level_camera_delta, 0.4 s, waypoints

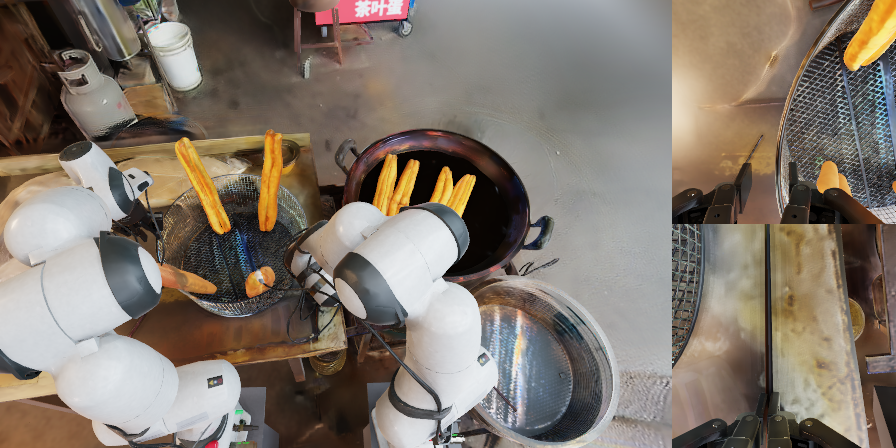R -34 1158 434, -32 95 -1, 95 32 -1, 5. L -504 963 556, 7 100 1, 99 -7 16, 35. Camera 1182, 1 85 53, 100 -2 0

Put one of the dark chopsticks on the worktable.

R489501514501501503495 L500500500500500500499
